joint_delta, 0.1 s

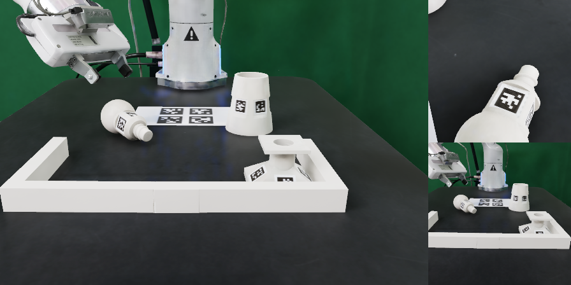R joints -29 15 -6 -145 68 127 63, 380 -147 109, 35 64 -68, 91 -41 8, 79. Camera 1078 -28 240, -93 8 -35, 8 100 2

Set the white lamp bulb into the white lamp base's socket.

R466539476515493453509501
